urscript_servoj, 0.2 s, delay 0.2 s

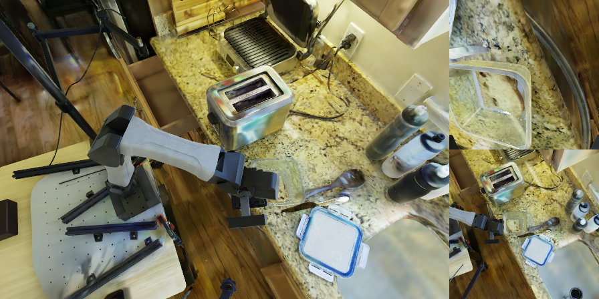R joints -41 107 87 -54 -13 76, 353 -203 124, 35 -1 -94, -85 43 -32, 45. Camera 156 -398 826, 22 40 -89, 88 -48 0
servoj([-0.7155, 1.8639, 1.5170, -0.9470, -0.2182, 1.3318])
rq_move(100)

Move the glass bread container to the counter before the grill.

servoj([-0.7105, 1.8931, 1.4574, -0.8927, -0.2175, 1.3279])
rq_move(102)
